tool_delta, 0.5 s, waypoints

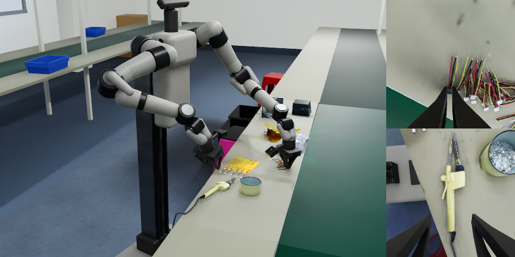R 76 694 1489, 26 91 32, 77 1 -64, 49. L 423 804 1712, 5 100 2, -39 0 92, 6. Base. Camera 818, 0 34 94, 100 0 0

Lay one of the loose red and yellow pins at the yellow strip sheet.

R500500500500500500501 L512527476503502484494
